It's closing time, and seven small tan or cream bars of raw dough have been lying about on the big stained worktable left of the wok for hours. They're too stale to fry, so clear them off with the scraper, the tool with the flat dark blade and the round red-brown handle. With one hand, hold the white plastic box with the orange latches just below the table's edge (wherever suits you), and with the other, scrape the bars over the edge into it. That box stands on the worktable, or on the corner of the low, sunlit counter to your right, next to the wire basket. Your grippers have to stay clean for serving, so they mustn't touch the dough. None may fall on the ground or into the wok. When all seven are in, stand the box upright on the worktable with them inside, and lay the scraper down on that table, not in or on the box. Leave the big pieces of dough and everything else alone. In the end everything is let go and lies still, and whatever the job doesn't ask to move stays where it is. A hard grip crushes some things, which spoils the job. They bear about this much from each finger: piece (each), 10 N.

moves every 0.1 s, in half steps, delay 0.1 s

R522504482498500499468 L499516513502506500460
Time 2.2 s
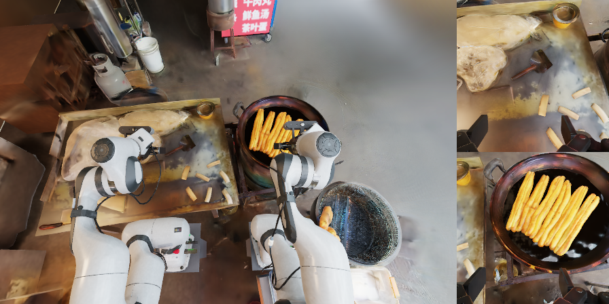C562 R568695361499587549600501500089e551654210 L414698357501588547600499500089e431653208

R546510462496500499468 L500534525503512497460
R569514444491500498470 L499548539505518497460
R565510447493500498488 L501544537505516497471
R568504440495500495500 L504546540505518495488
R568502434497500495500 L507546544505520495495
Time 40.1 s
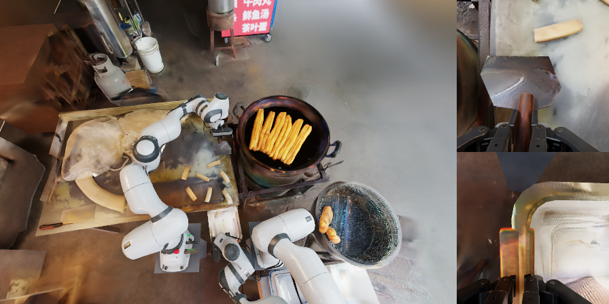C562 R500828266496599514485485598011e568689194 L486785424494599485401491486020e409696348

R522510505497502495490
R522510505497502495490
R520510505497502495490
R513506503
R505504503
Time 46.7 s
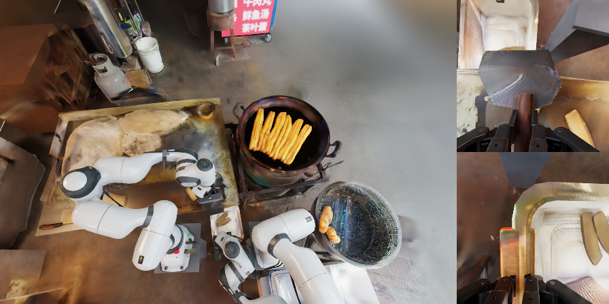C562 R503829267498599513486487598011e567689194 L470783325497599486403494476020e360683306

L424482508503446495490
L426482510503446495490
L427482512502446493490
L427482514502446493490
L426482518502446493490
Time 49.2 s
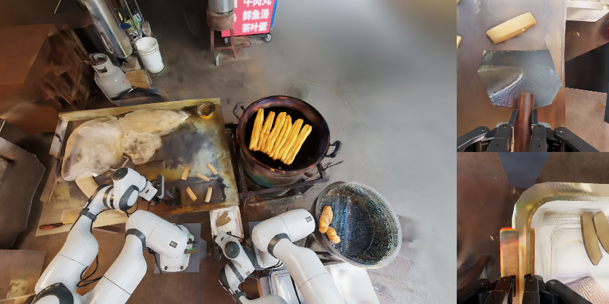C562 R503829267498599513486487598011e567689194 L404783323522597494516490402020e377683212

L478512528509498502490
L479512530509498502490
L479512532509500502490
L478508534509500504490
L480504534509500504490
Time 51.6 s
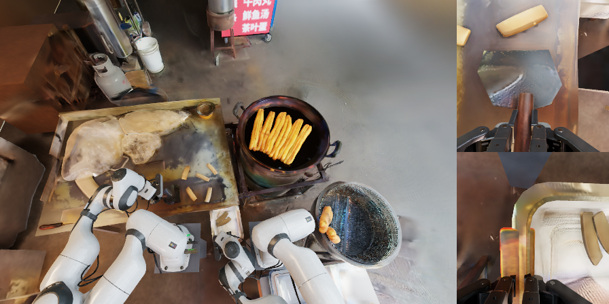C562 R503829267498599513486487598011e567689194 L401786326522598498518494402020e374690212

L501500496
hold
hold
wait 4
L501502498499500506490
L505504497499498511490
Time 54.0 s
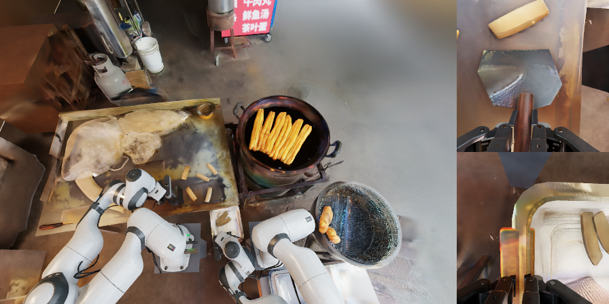C562 R503829267498599513486487598011e567689194 L406791327511599497518495402020e369688218

L544512543500508498490
L551512547500510498490
L556512552499512496490
L561512555499516496490
L563510556501518496490e440520618
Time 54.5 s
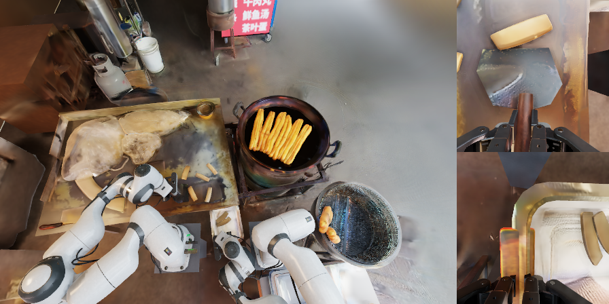C562 R503829267498599513486487598011e567689194 L414791332509599496510495401020e360688230

L569510555501520494490e445524621
L571510555501520494490
L573510554498522492490
L577508553498524492490
L581508552498526490490
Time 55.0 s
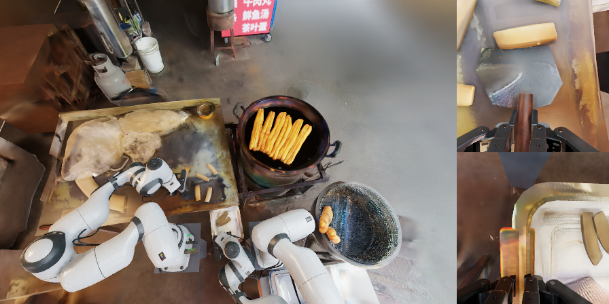C562 R503829267498599513486487598011e567689194 L424792339507600495495495400020e353688249

L586508549496528491490
L587506544496530491490
L588506540494532491490
L589506534491536490490
L590506531491542490490
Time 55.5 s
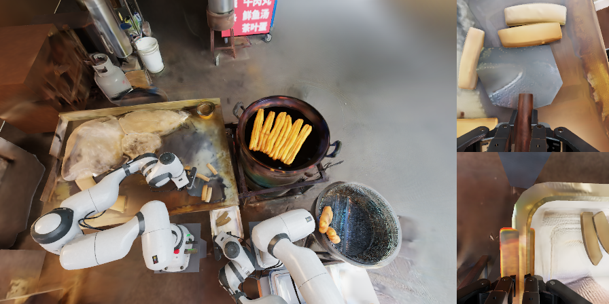C562 R503829267498599513486487598011e567689194 L435792346505600496475497403020e350689270

L593506527489544490490
L596506522490546492490e515536626
L598506513488546493490e522532624
L597506509488546493490
L593506502488546495490
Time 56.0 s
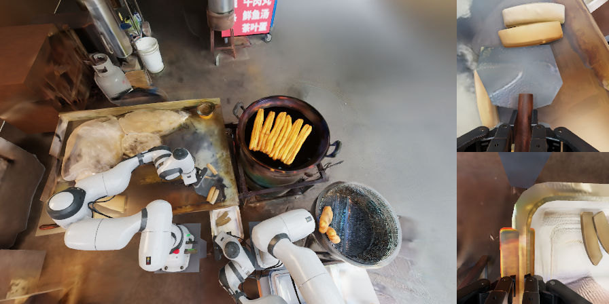C562 R503829267498599513486487598011e567689194 L449792351504600494450497414020e352691289

L592506498488544495490
L590506490488542495490
L588504482486542495490
L586504475486538495490e540526587
L585504471486536495490e543524582
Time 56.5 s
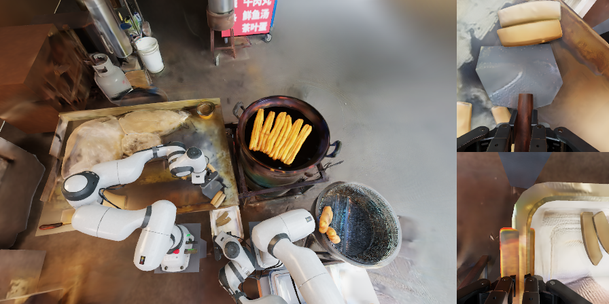C562 R503829267498599513486487598011e567689194 L463793351502600493428496430020e358691306

L582504465487534497490
L577504462489532497490
L574504457489530497490
L569504454489526497490
L564504449487524499490
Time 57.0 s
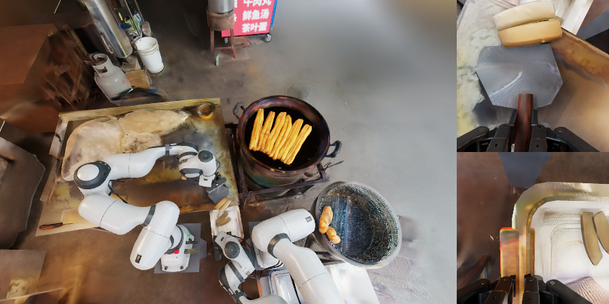C562 R503829267498599513486487598011e567689194 L475793345500600492416496446020e364691317

L563504445487524499490
L561504440487522499490
L560504434487520499490e541520548
L555504431487518499490e538520544
L551504430487516499490
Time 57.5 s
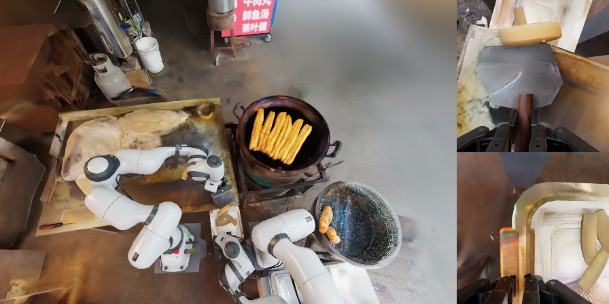C562 R503829267498599513486487598011e567689194 L483793339499600492410496457020e370691325

L542500438489508499490
L536498446489504499490
L523468461489498499490
L513440476489498499490
L484442500489490499490
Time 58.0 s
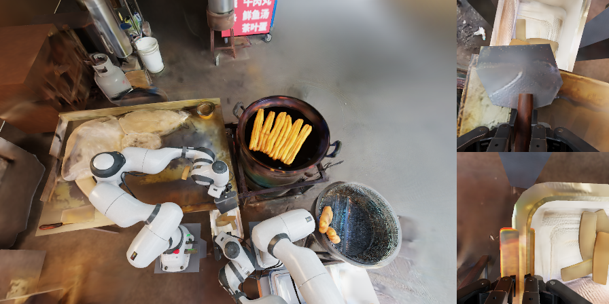C562 R503829267498599513486487598012e567689194 L489791331499600491407496464020e374691328

L451456520491486498490
L434476526489484497490
L420488528487484497490
L418492528486484495490
L428492526488486495490
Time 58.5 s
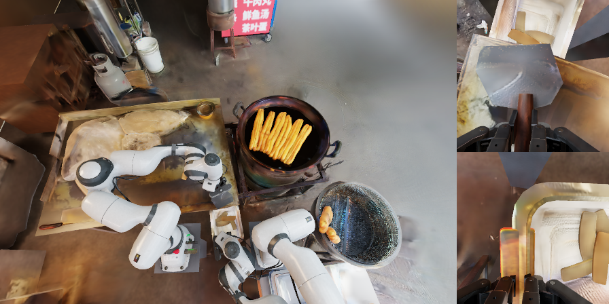C562 R503829267498599513486487598012e567689194 L480785337500600491410495456020e366689319

L432492527488486495490e453502427
L434492526488486495490e460502431
L441492527490486494490
L438492534490486494490
L435492539490486494490
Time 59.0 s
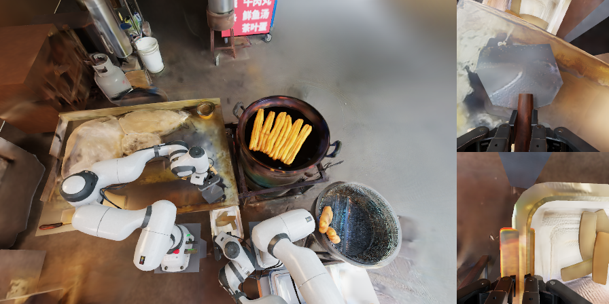C562 R503829267498599513486487598012e567689194 L465785345502599489415496447020e357689304

L438492540490486494490
L434492543490486494490
L432492543490486494490
L436492541490486494490
L434494543490486494490
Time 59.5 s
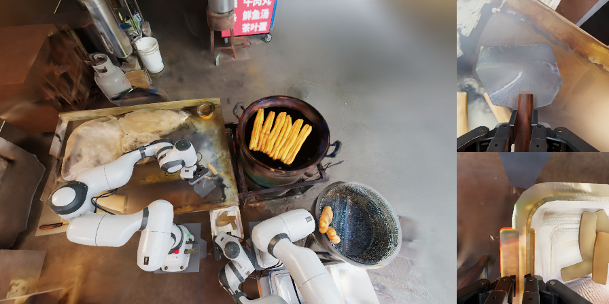C562 R503829267498599513486487598012e567689194 L450785354505599489421497438020e353689293

L432494543490486494490
L436494541490488494490
L434496543488486493490
L432496543488486493490
L436496542490486492490e498500492
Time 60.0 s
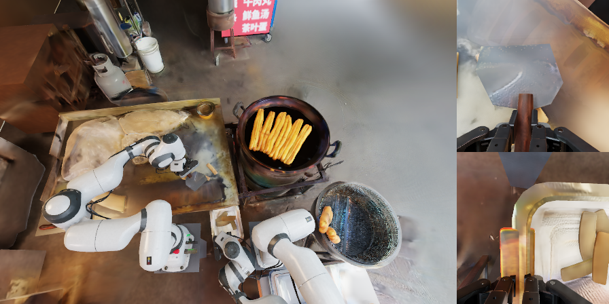C562 R503829267498599513486487598012e567689194 L436784363506599488428496431020e351689286

L437498544490486492490
L434500543490486492490
L436502542490486492490
L432502543490486492490
L431500546490486492490
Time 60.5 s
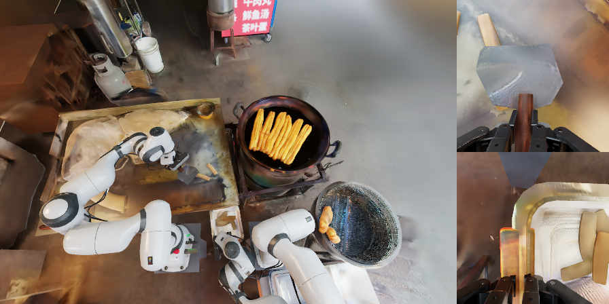C562 R503829267498599513486487598012e567689194 L422783372509599488436496424020e350689283

L436500542490486492490
L435500545489486490490
L433502545489486490490
L437502544491486490490
L441506545491486490490
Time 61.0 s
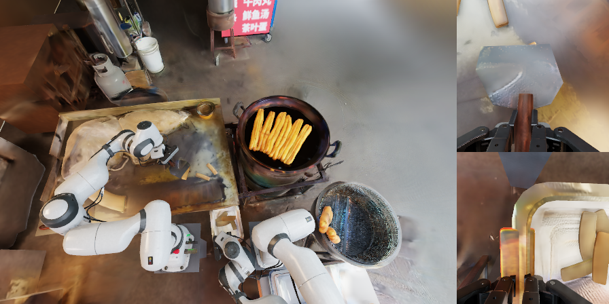C562 R503829267498599513486487598011e567689194 L406783381511599488444496417020e350690282

L450508541491488490490
L462510536491490490490
L473510533491492490490
L490510527491494490490
L505518519491498490490
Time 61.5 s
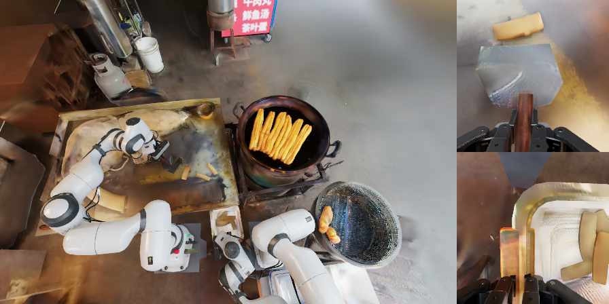C562 R503829267498599513486487598011e567689194 L394783387512599489451496413020e350690283

L515524513491500490490
L521528509491502490490
L521530509493502489490
L519530512495502489490
L518530514495502489490
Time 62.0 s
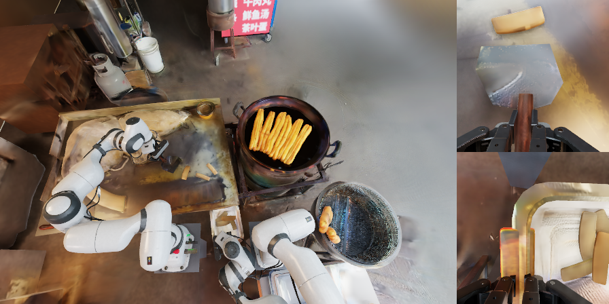C562 R503829267498599513486487598011e567689194 L392786387512598487452494412020e350691284

L518530516497502488490
L519526518498502490490
L521520519500502490490
L521516519500502490490
L521514519500502490490
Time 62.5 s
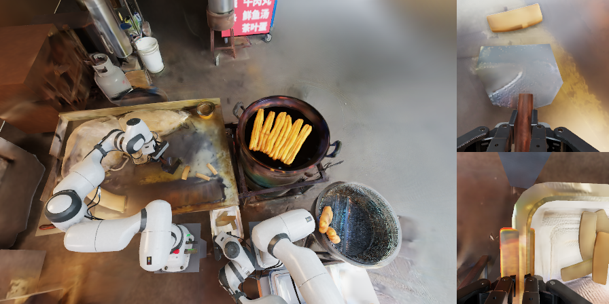C562 R503829267498599513486487598011e567689194 L392788387512598485452492413020e350691285

L521514519500500490490
L521514519500500490490
L521514518500500490490
L517510512500500492490
L510506508501500494490
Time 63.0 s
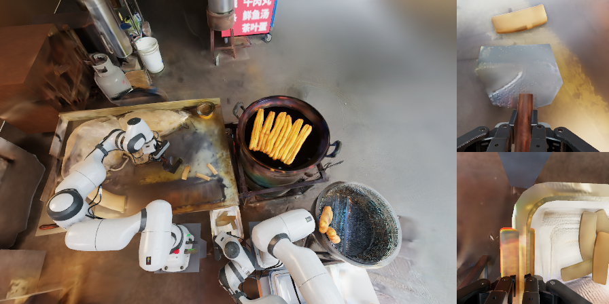C562 R503829267498599513486487598011e567689194 L394790389515598485452494413020e350693287

hold
L497496497
L495494495
L496492493
L496494493
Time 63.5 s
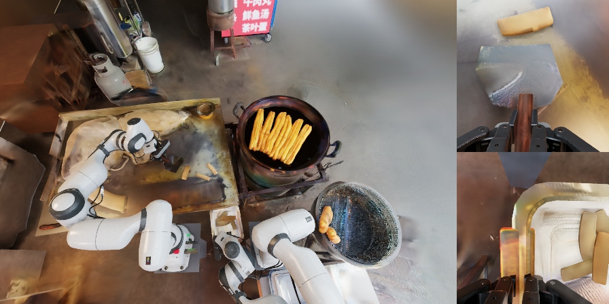C562 R503829267498599513486487598011e567689194 L395791390517597485452495413020e350696288

L496494493
L496494493
L496494493
L498494492
L500496492
L501496494
L499498496
hold
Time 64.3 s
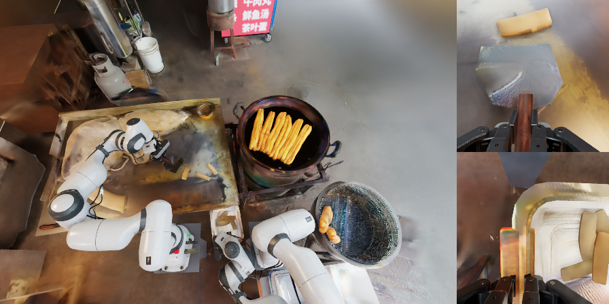C562 R503829267498599513486487598011e567689194 L395790389518597485451496413020e350696287

hold
hold
hold
hold
hold
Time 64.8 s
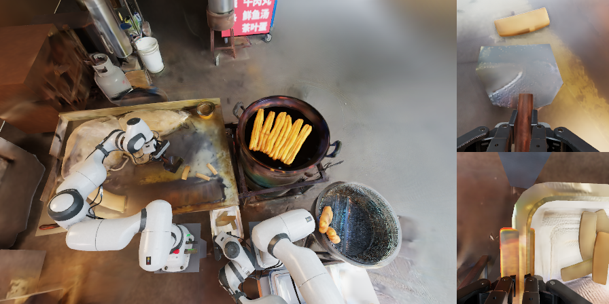C562 R503829267498599513486487598011e567689194 L394790389516597485451495413020e350695287

hold
L500504500505502505490
L497504497509506510490
L493504496514508515490
L484506494517510520490
L482514492514506517490
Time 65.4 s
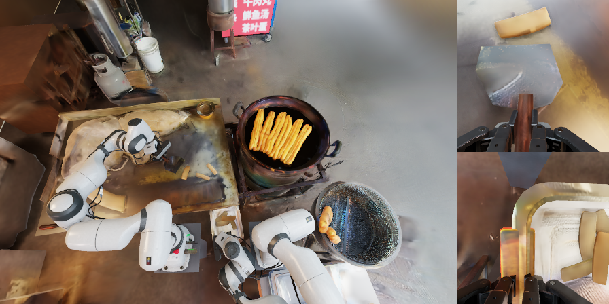C562 R503829267498599513486487598011e567689194 L396790389514598488449497414020e350694286

L484520494510502514490
L486524495506500509490
L490526500504498507490
L493524504504498507490
L495522505506498507490
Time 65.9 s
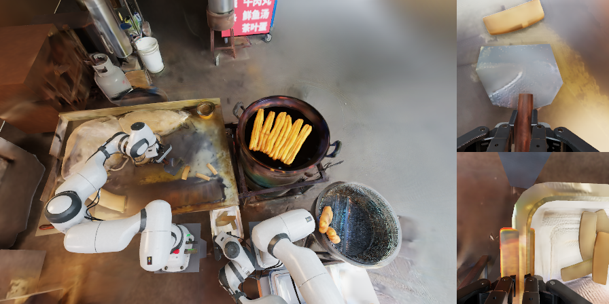C562 R503829267498599513486487598011e567689194 L395793387510599490446497416020e350692284

L499518504506498507490
L502514501506500507490
L508512498503500505490
L511510495503500505490
L515510492505500505490
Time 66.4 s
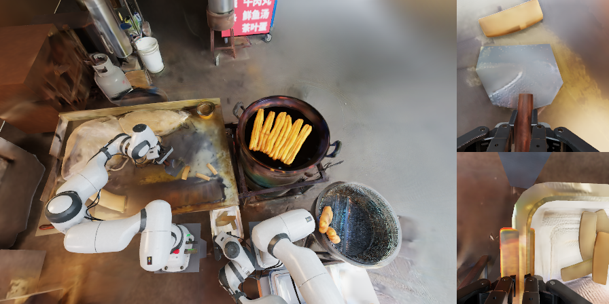C562 R503829267498599513486487598011e567689194 L396795386509599490446497416020e350693284

L519510487505500505490
L524508482506500507490
L529508474506500507490
L534508469506502507490
L535506467505502505490
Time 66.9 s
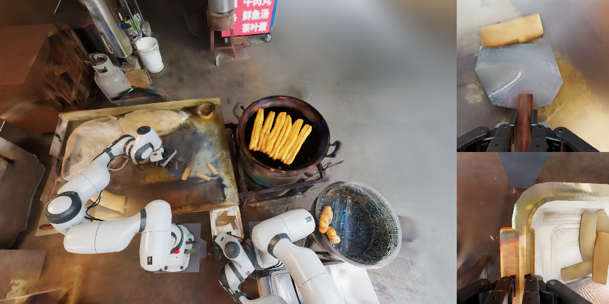C562 R503829267498599513486487598011e567689194 L403795382509599490445497417020e350693283

L537504464505504505490
L537504464506504507490
L535502467506502507490
L535502467506502507490
L536502469506502507490
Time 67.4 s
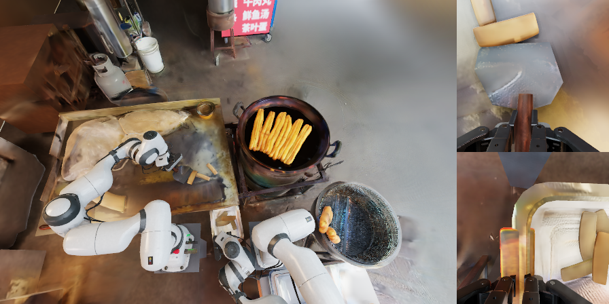C562 R503829267498599513486487598011e567689194 L412796374510599489442497419020e350692281

L536500469508504506490
L537500468508504506490
L537500468508504506490
L537500468508504506490
L537500468508502506490
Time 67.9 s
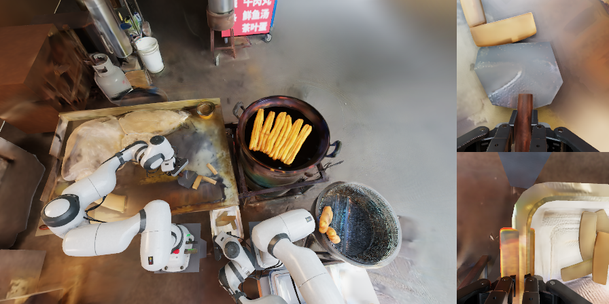C562 R503829267498599513486487598011e567689194 L421796366509599489439496421020e350691280

L536500471508502506490
L536500471507502504490
L536500472507504504490
L536500472509504504490
L539500474509504504490
